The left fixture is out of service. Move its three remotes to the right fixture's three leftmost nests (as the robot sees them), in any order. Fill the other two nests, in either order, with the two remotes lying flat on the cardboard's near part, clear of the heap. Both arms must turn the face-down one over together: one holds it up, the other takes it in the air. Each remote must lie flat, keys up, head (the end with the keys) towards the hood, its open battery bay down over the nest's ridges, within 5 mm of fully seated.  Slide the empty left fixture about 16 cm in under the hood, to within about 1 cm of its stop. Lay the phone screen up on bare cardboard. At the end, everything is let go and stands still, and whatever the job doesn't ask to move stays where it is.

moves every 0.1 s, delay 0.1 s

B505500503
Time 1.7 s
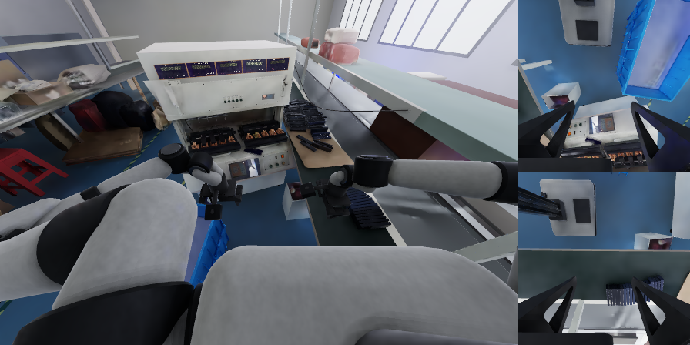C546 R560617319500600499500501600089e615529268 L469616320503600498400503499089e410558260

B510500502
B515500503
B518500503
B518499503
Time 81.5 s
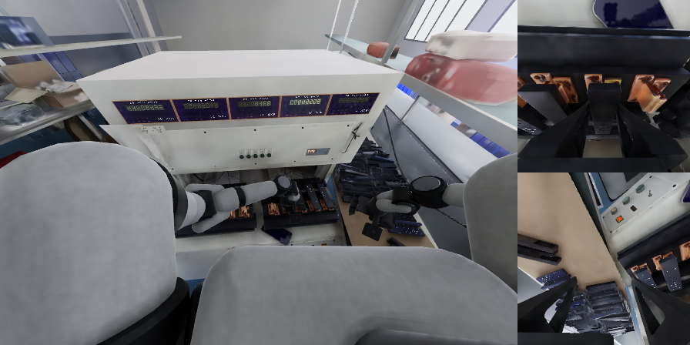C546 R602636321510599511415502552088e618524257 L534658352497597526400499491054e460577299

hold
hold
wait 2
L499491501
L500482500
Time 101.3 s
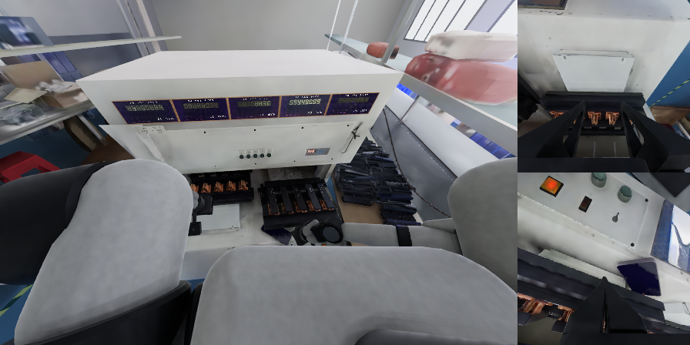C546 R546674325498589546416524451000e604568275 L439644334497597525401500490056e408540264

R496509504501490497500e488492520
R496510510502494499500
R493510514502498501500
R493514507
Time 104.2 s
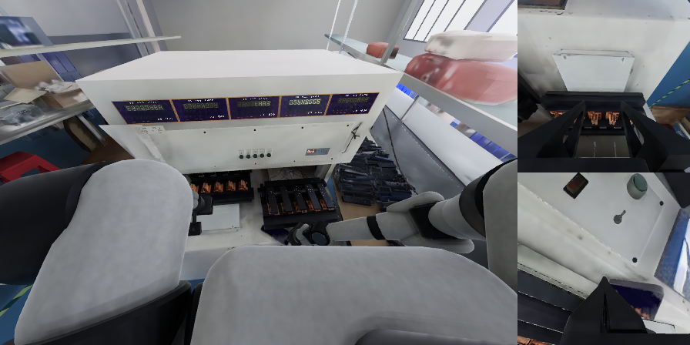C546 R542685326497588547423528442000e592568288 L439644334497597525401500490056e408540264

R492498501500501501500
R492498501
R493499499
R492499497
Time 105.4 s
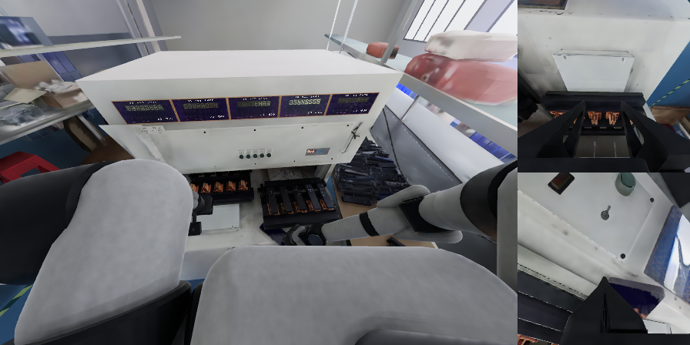C546 R538685325498588548423529443000e588567291 L439644334497597525401500490056e408540264

R491500493
R490500492
R490500492e495499503
R490500492e495499504
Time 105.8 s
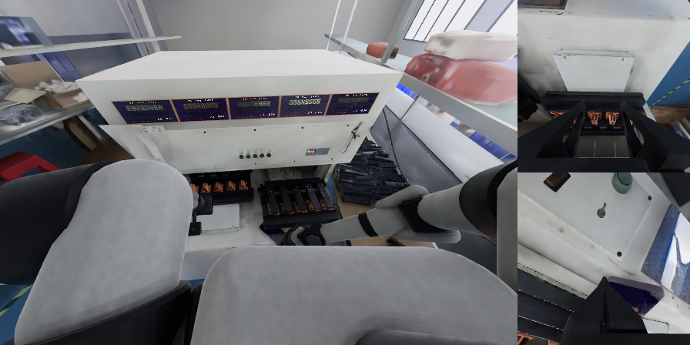C546 R536685323497588547423528443000e587567291 L439644334497597525401500490056e408540264

R490499495
R494499499
R494499498
R493499496
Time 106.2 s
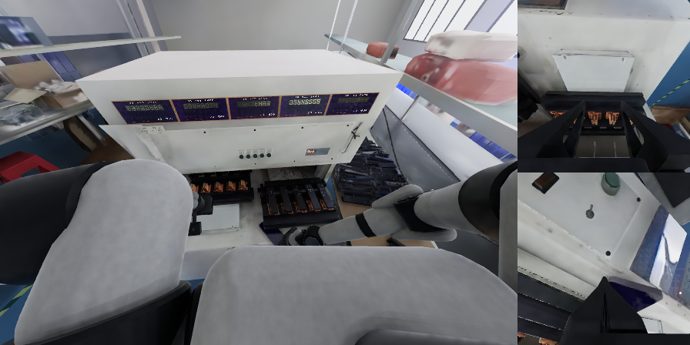C546 R534685322497588547423528442000e586568292 L439644334497597525401500490056e408540264

R493499496
R492499495
R491500493
R491500492
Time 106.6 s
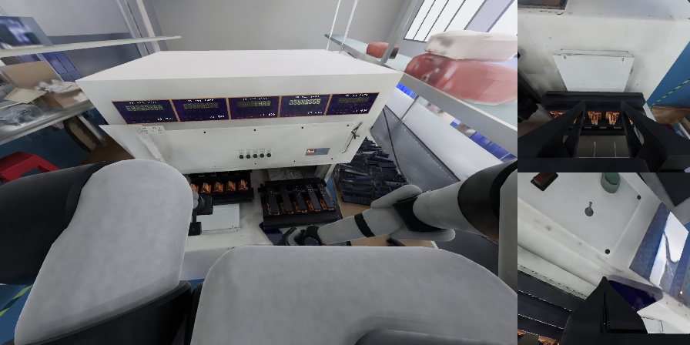C546 R533685322498588548423529443000e586568292 L439644334497597525401500490056e408540264

R490500492
R490499492
R491499493
R491499492
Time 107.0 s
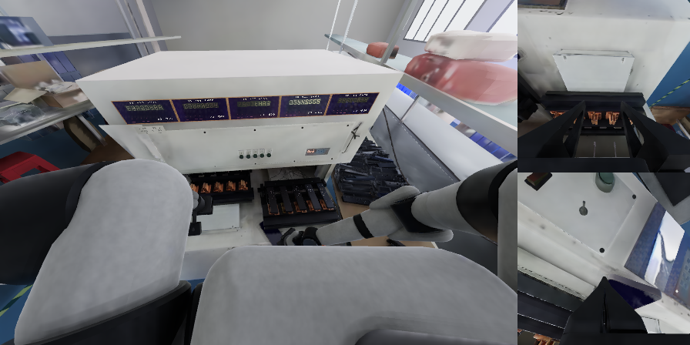C546 R531685321497588548423529443000e585568292 L439644334497597525401500490056e408540264

R491500492
R491500493
R493500495
R495499495
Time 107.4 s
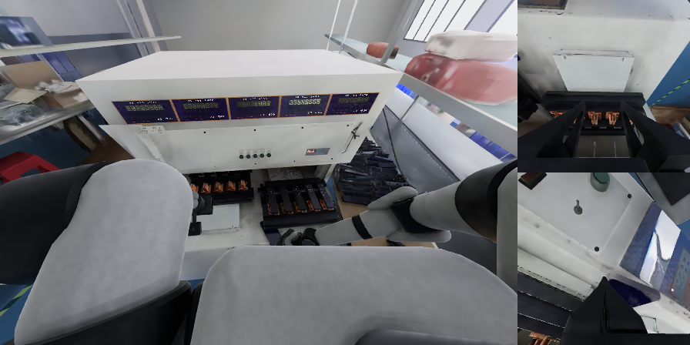C546 R530685320497588548423529443000e585569292 L439644334497597525401500490056e408540264

R496499496
R496500496
R497500496
R497500497
R497500497
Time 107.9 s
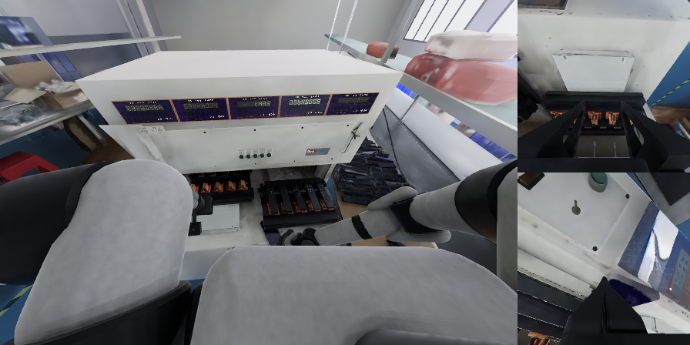C546 R529685319497588547423528443000e585569292 L439644334497597525401500490056e408540264

hold
hold
hold
hold
R503494502
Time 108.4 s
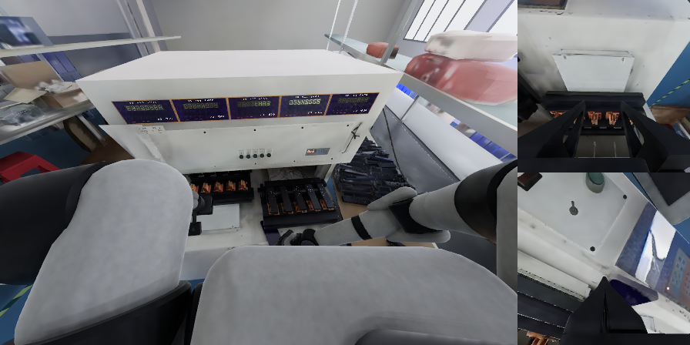C546 R529685318497588547423528443000e585569292 L439644334497597525401500490056e408540264

R506488504
R502478505500502502540
R502473504499505503540
R491475499495509507540
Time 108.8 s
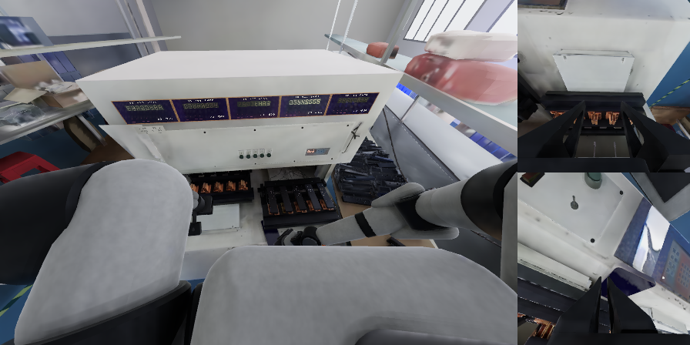C546 R527678318494589545420523444030e587565292 L439644334497597525401500490056e408540264

R484480498492513510540
R483483500493514511540
R484486497494512510532
R490492496495509508516
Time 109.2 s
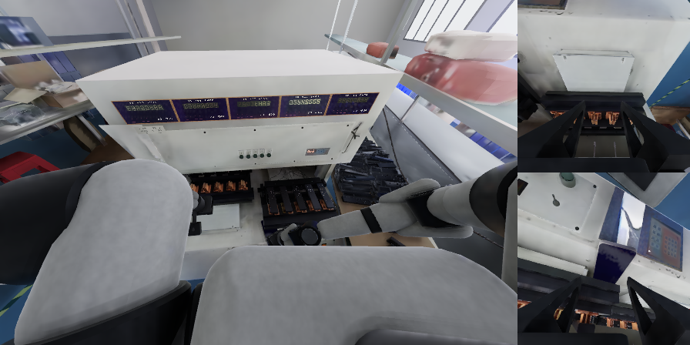C546 R519670316489592538410506458084e590563292 L439644334497597525401500490056e408540264

R493494498496506506505
R498497501498503503500
R499498502
R500499502
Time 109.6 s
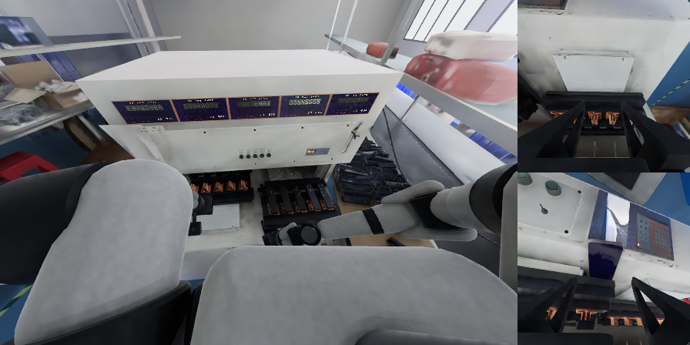C546 R518669315487593535407501462088e591563291 L439644334497597525401500490056e408540264

R501500502
R501499503
R501499502
R500499502
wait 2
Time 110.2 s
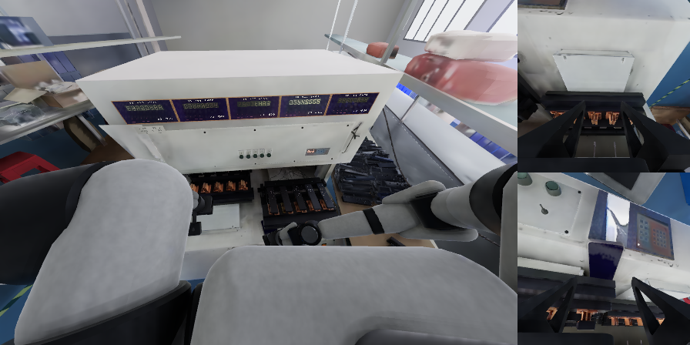C546 R518669315486593535407501463088e591564291 L439644334497597525401500490056e408540264

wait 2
R498506507500504500500
R496512513500508500500
R497518512500508499500
R497519506500506499500
R499519502500503498500
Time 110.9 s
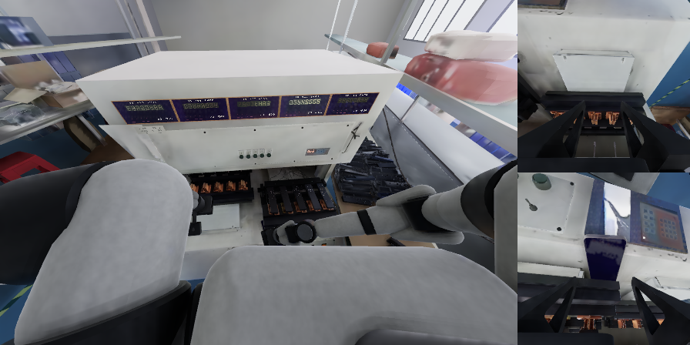C546 R516673320488592537404499471088e589567291 L439644334497597525401500490056e408540264

R501518500
R501517500
R500517501
R499516502
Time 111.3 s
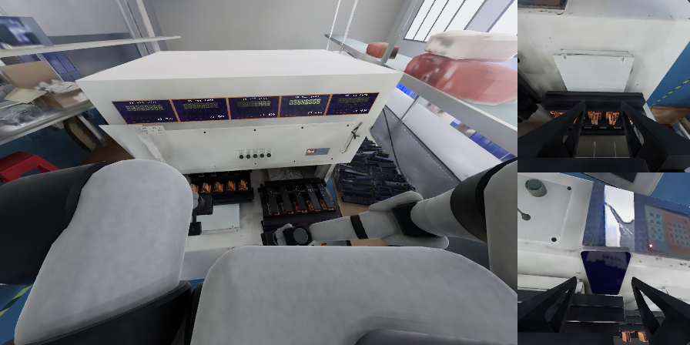C546 R517680320491593536404501474088e586572290 L439644334497597525401500490056e408540264

R498514501
R498508501501499500461
R498503501501499500461
R499500502501500500476
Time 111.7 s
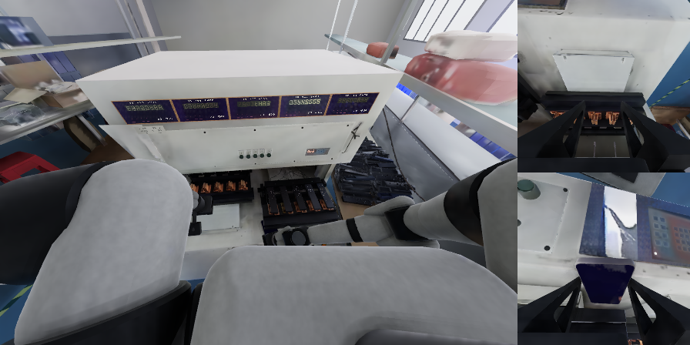C546 R517685319491593536404501473073e584575289 L439644334497597525401500490056e408540264

R499500502501500500478
R499500502501499500478
R500500502501499500478
hold
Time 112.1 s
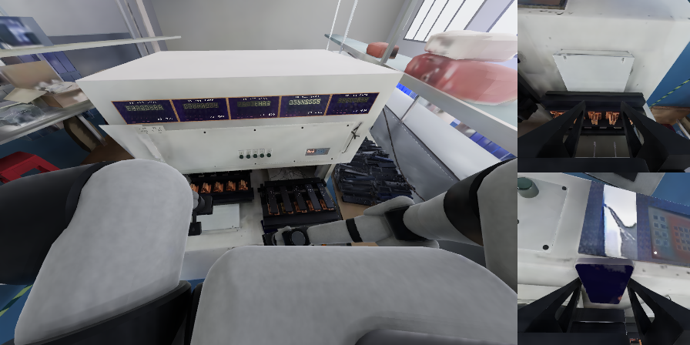C546 R516685320490593537404500473072e584575289 L439644334497597525401500490056e408540264

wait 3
R501496497
R501492494
R501493480
R504497468
